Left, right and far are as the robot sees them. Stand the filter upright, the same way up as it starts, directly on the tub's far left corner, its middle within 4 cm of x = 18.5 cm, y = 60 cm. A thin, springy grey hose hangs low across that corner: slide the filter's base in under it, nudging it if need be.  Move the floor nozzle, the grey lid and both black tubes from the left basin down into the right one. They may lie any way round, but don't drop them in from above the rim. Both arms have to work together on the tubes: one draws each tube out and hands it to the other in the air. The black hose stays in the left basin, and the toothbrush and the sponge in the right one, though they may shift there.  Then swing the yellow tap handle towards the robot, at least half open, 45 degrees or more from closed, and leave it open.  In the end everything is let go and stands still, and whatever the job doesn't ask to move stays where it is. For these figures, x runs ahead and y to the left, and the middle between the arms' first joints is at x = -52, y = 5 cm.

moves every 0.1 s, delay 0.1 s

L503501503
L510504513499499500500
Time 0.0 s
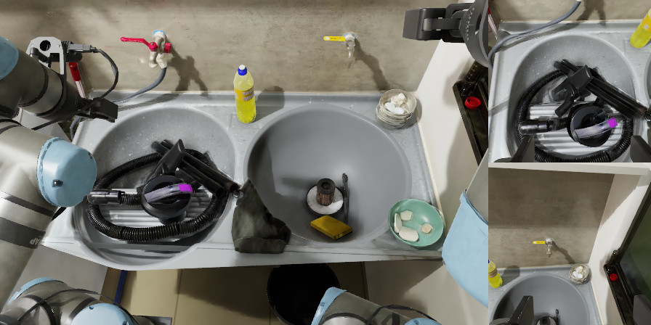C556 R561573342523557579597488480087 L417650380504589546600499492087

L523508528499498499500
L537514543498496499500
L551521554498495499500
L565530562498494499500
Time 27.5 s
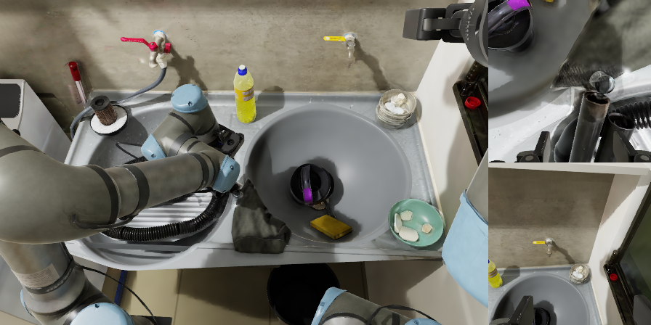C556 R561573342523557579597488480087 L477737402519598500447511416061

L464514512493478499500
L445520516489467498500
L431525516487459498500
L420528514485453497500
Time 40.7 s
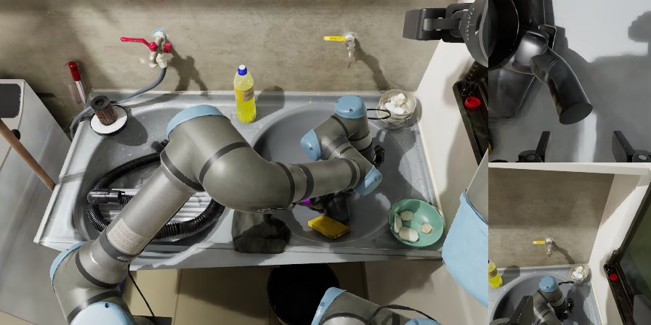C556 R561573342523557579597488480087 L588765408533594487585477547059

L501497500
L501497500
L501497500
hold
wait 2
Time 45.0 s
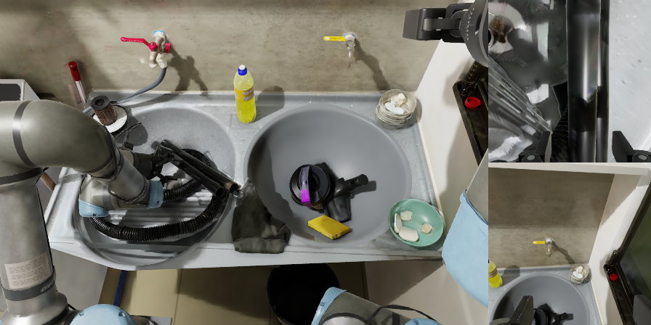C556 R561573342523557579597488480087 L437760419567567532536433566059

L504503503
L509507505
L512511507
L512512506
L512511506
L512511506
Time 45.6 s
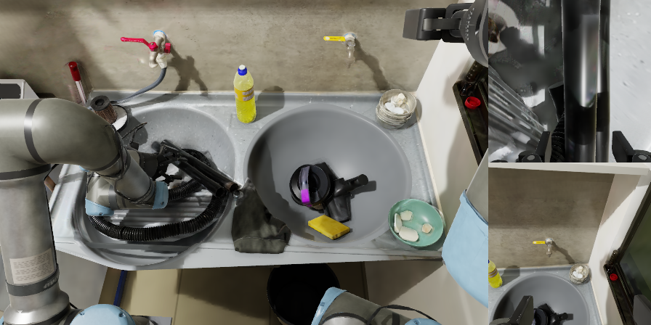C556 R561573342523557579597488480087 L440763421567567532536433565059

L512511506
L509509505
L505505502501500500460
L501502501501500500460
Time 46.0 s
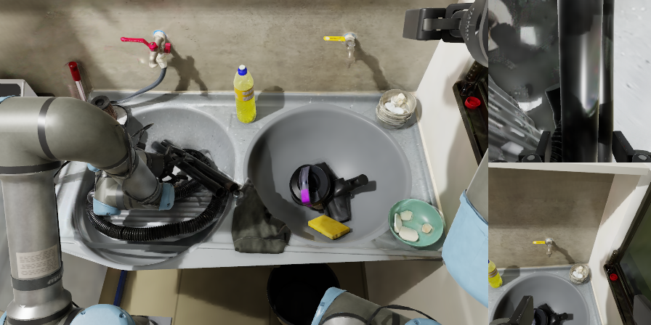C556 R561573342523557579597488480087 L444767423567567532536433565059

L500501499500500500460
L500502499499500500460
L500501499499500500468
L500500500500500500468
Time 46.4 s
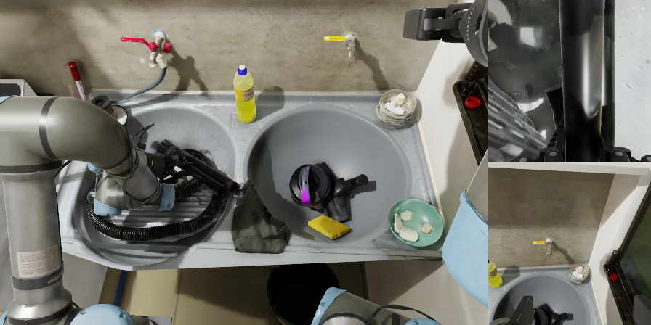C556 R561573342523557579597488480087 L444767423567567532536433565031

L500500500500500500468
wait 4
L500494500
L500488500
L500483500
L500483500
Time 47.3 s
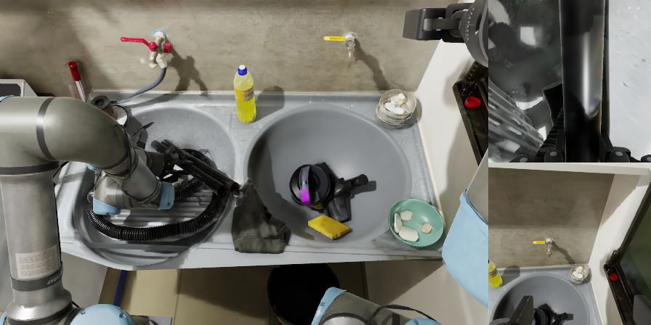C556 R561573342523557579597488480087 L444764423567567532536433565031

L500483500
L500483500
L500483499
L500483499
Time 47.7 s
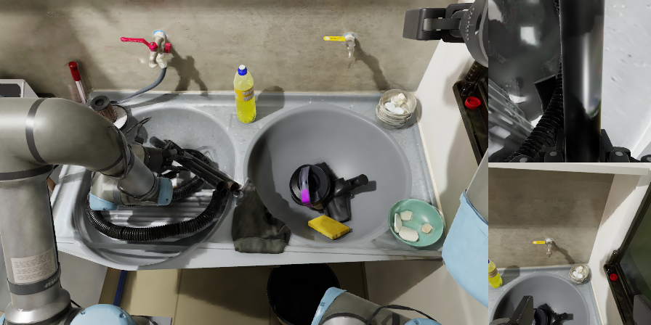C556 R561573342523557579597488480087 L444759424567567532536433565031

L500489499
L500495500
hold
hold
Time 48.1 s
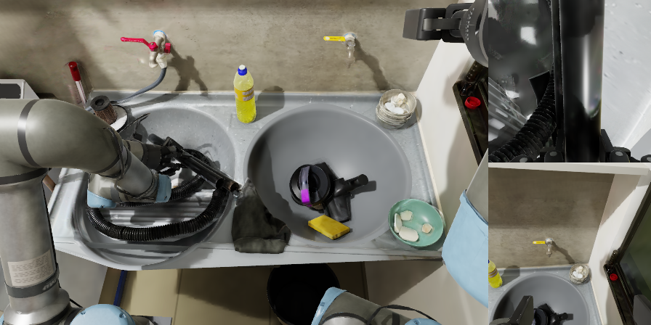C556 R561573342523557579597488480087 L444755423567567532536433565031

hold
R500505509499499502500
R499519532495497507500
R493543566489494514500
R480572595482492520500
R459601609476491523500
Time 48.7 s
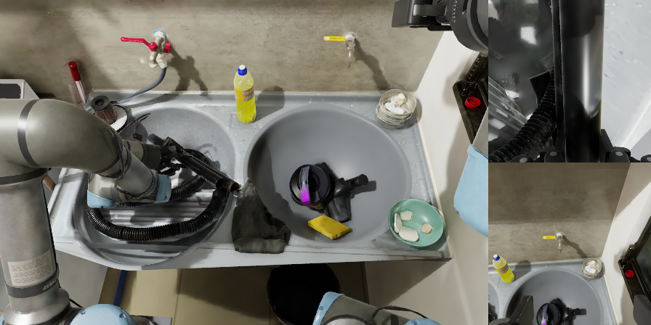C556 R559582357513565575599498485087 L444755423567567532536433565031

R466574572483494515500
R448590566480494514500
R428611559476495513500
R434602552477495512500
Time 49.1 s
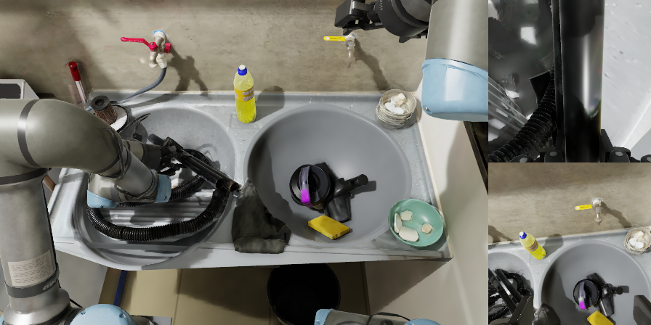C556 R544613385491582557598516492087 L444755423567567532536433565031

R428604531477497508500
R422611515477497506500
R428600512479497505500
R440586497483498503500
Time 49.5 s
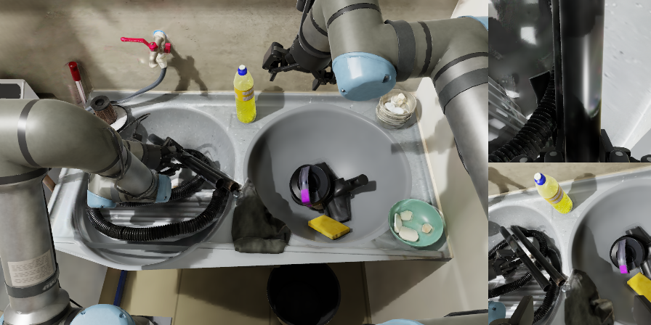C556 R516654398479594528596525490087 L444755423567567532536433565031

R450572490485499501500
R449575487485499500500
R478533493493499500500
R494509498
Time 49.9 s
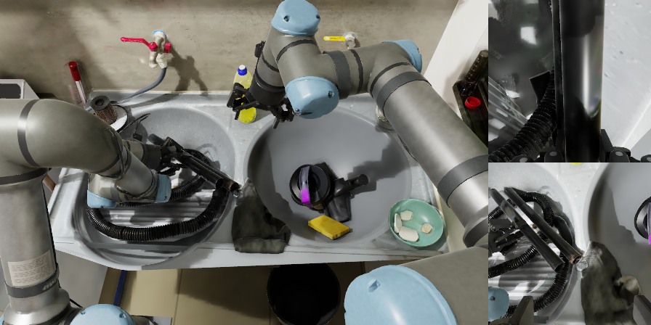C556 R499679395477597511596524487087 L444755423567567532536433565031

hold
hold
hold
L510490497502503499490
L535465486507513496490
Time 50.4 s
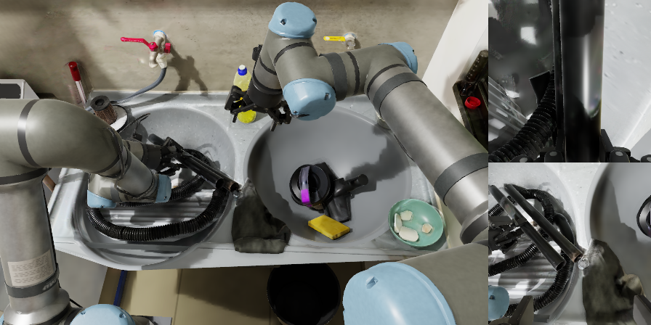C556 R498680395477597510596524488087 L444755423567567532536433565031

L567431468515525492490
L591402446521536487490
L564430459515525491490
L563425446517528488490
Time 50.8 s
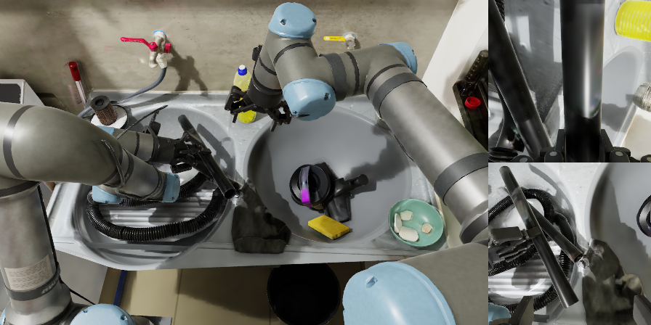C556 R498680395477597510596524488087 L467731411581554520544419539031

L561420430519530486490
L555427436517527487490
L541437438515523488490
L530448444513520489490
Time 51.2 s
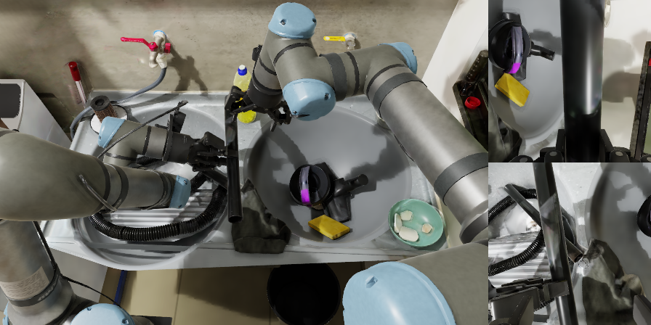C556 R498680395477597510596524488087 L487705390592539501539408508031

L529446440514520488490
L512476472506509494490
L503495493502502498490
hold
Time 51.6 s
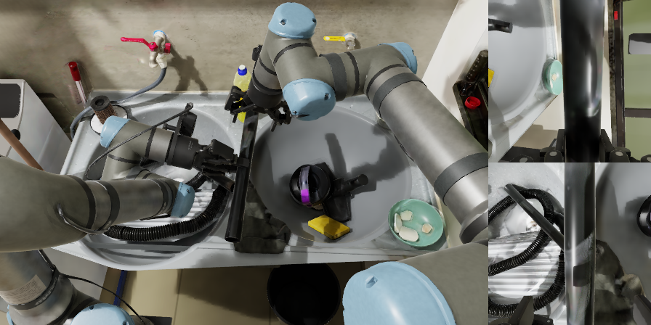C556 R498680395477597510596524488087 L494691374595529488528405490031

hold
hold
hold
R499506501500500500470
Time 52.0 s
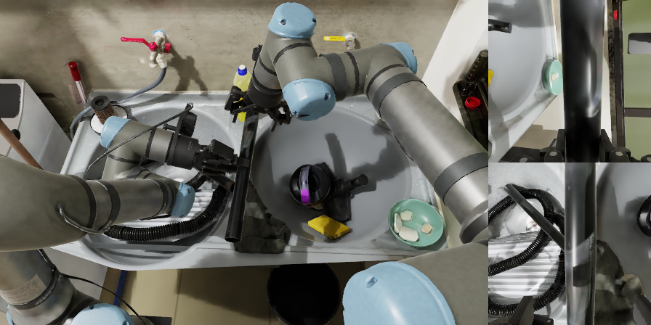C556 R498680395477597510596524488087 L494691374595529488528405489031

R498512501500500500470
R497516501500500500472
R496516501500500500488
R496516502
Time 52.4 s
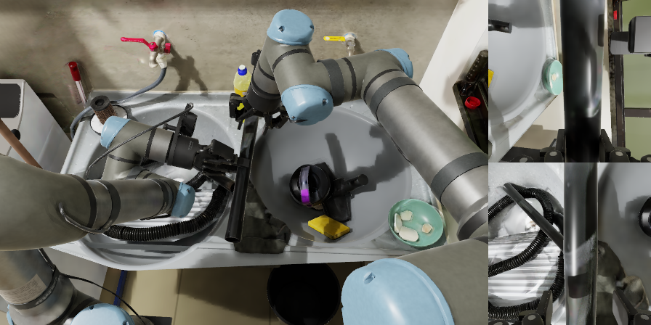C556 R497684395477597510596524488057 L494691374595529488528405489031

R496516502
R497516502
R497515502
R499509501501501499460
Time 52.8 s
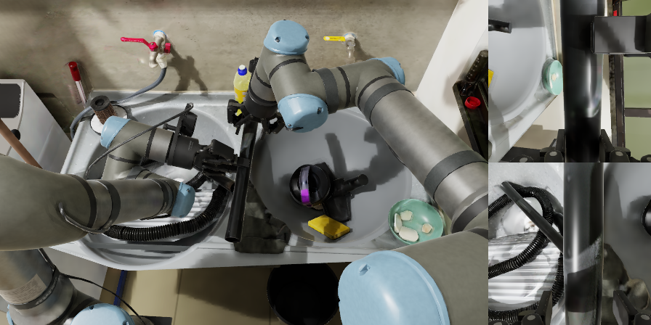C556 R495690396477597510596525488058 L494691374595529488528405489031

R500503500501501499460
R500500500500500500460
R500498500500500500460
R500498500500500500468
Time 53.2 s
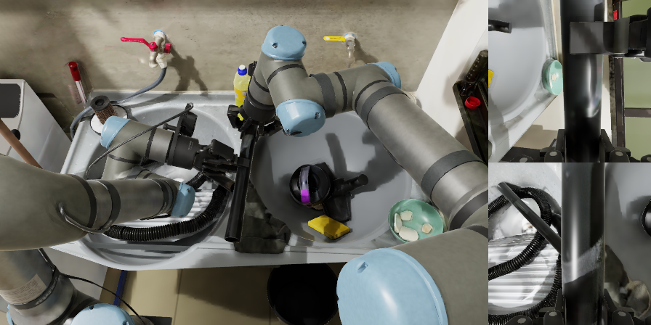C556 R495692396477597511596524487032 L494691374595529488528404489031

R500499500500500500468
R500499500500500500468
hold
hold
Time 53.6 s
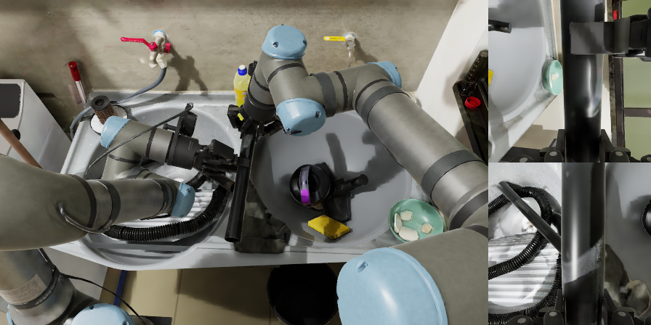C556 R495692396477597511596524487032 L494691374595529488528404489031

hold
hold
R501495500 L496495500500500501528
R503491500 L493491501500500501528
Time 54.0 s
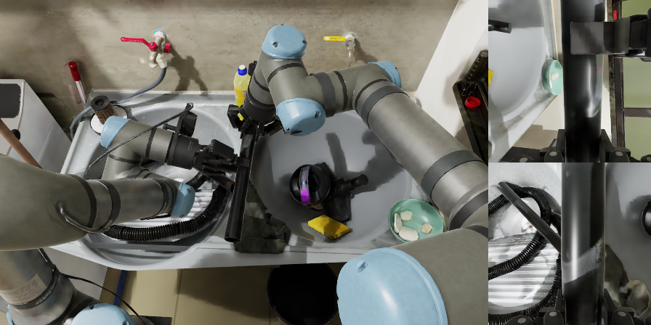C556 R495692396477597511596524487032 L494691374595529488528404489031

R504488500 L489487501500500500528
R505490501 L490486501500500499521
R505490500 L489485501500500499508
R505490500 L490485501
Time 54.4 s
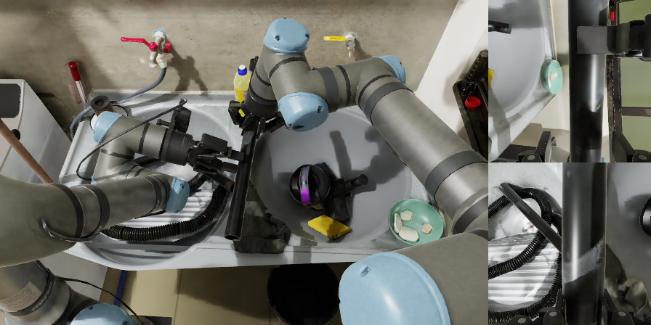C556 R496688396477597511596524487031 L491687375595529488528405490059

R505489500 L489486501
R505489501 L490486501
R504492501 L493490501
R502496500 L497494500
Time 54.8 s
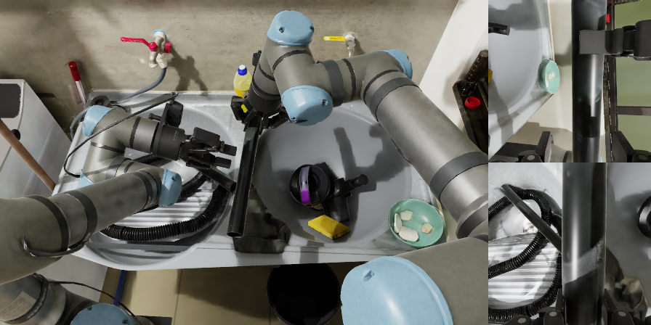C556 R498684396477597511596524487031 L487683375595529488528405490059

L500498499
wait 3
L498507508498498502500
L492528530492492508500
L480561560485483517500
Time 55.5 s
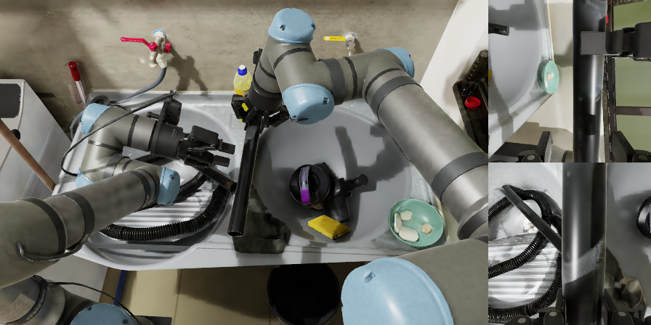C556 R498683396477597511596524487031 L486683377595530489529405491059

L464592584477475524500
L447615594473469528500
L460580562481478518500
L451585556482477518500
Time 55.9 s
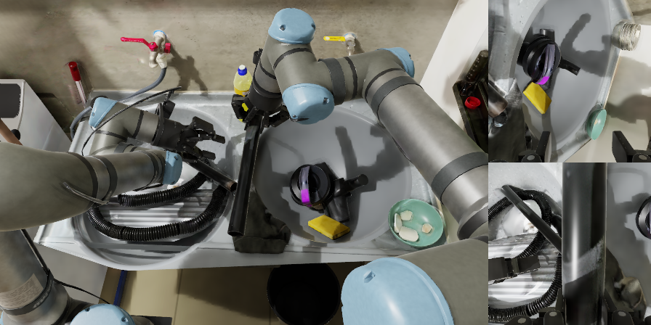C556 R498683396477597511596524487031 L474714405583555505552419528059

L440593553481474519500
L446584547483477517500
L448574533485480515500
L453564525488483513500
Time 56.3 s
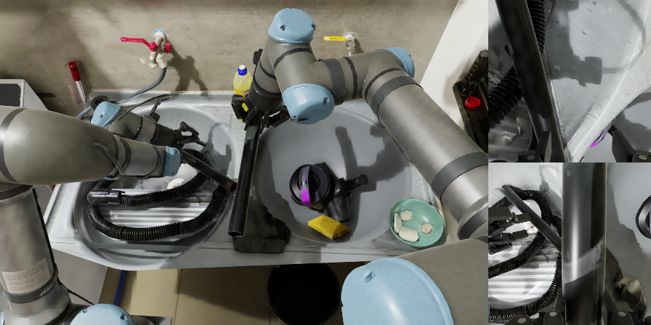C556 R498683396477597511596524487031 L456743422567573513555439558059

L451565524488482513500
L477531509495492506500
L494508502
hold
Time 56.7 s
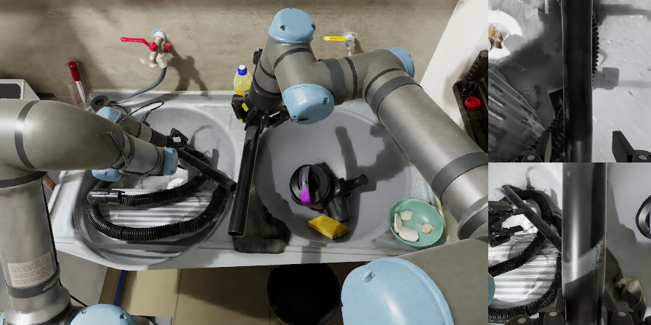C556 R498683396477597511596524487031 L443760429556582515551453572059

hold
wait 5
R506511509
R522539531500499496490
R546579557499498492490
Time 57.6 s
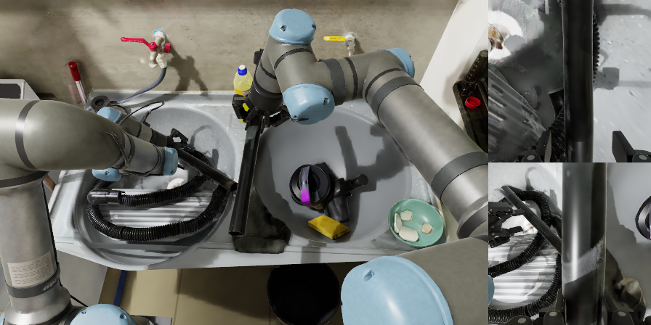C556 R500686398478597511596524487031 L443760429556582514551453572059

R571615572497497489490
R554584548497498493490
R564595541497498492490
R574607533496497491490
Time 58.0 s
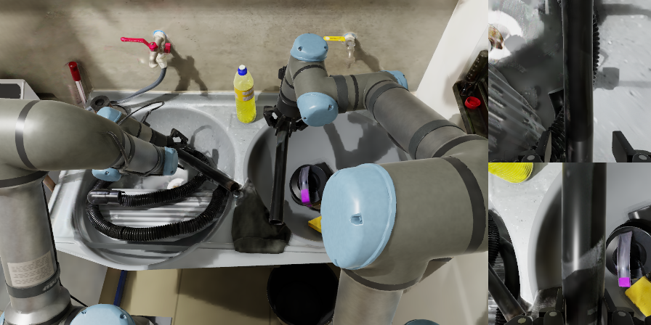C556 R520717418488599508599513490031 L443760429556582514551453572059

R566596528496498492490
R560585514495498494490
R553574506496498495490
R555577504496498495490
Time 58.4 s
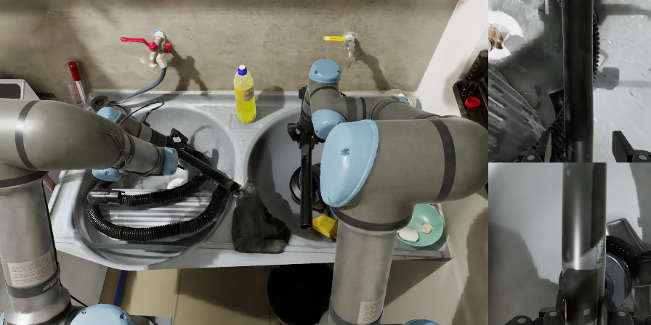C556 R543750427497600503600504492031 L443760429556582514551453572059

R524536499498499498490
R506510499
hold
hold
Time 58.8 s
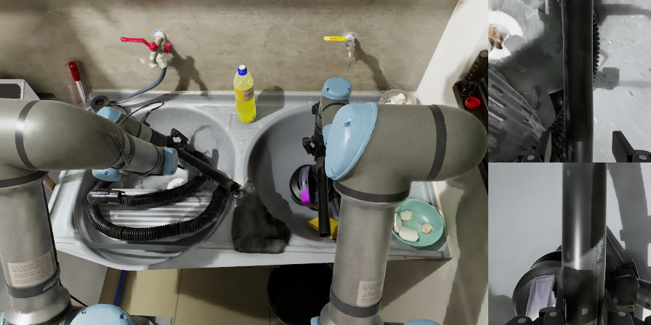C556 R553764427500600500600500493031 L443760429556582514551453572059

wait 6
R500505500 L504505501
R500511500 L507510502
R500516501 L510513503500499500500
R499517500 L509513503
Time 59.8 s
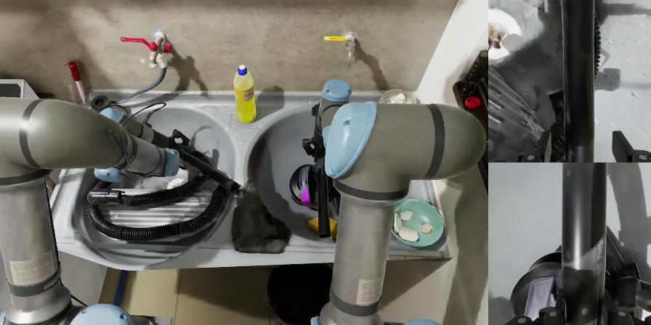C556 R553766427500600500600501493031 L444763429556582514551453572059

R499517499 L510513502
R500516499 L510514502
R500516499 L510513503499500500500
R500512499 L507510503
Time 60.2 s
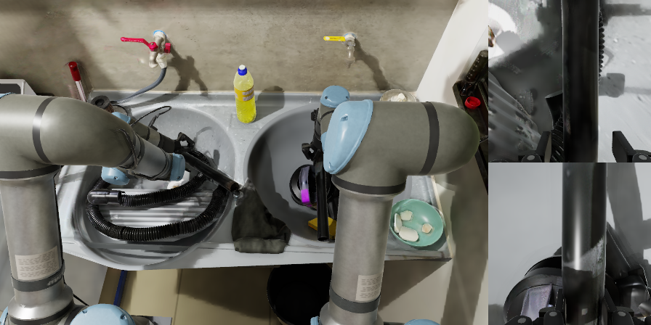C556 R553772427500600500600501493031 L447767430556582515550453573059

R500507499500499500521 L504505502500499500460
R500502499500499500521 L502502500500499500460
R500501499500499499521 L501500499500500500460
R500501499500500499514 L500501499500500500460
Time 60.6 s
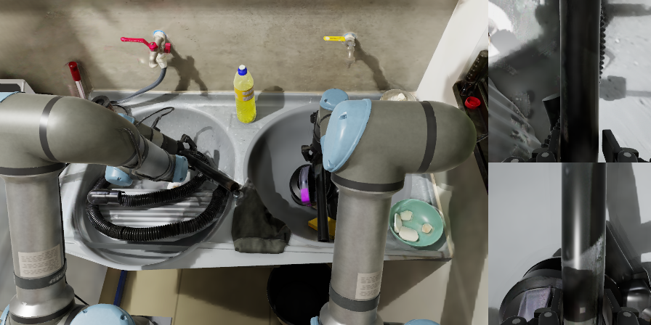C556 R553775427500600500600500494044 L449769431556582515549453573037

L500500499500500500468
L500500500500500500468
L500500499500500500468
hold
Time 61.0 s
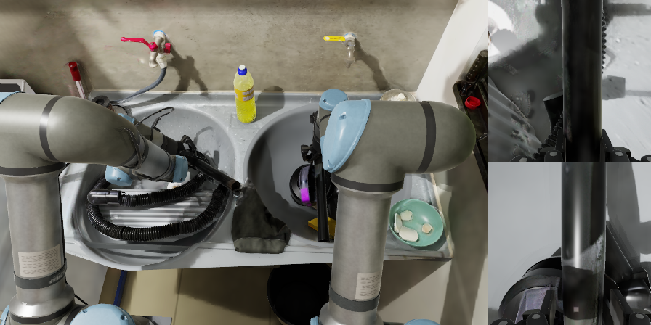C556 R553775427500600500600500494052 L449769430556582515550453573031

hold
hold
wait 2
R500494500 L500494500
R500489500 L500488500
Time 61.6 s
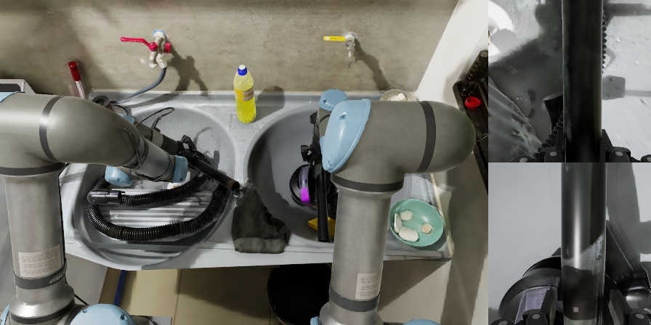C556 R553775427500600500600500494052 L449769430556582515549453573031

R500483500 L500483501
R500481502 L500482501
R500481502 L500482501
R500481502 L500481501
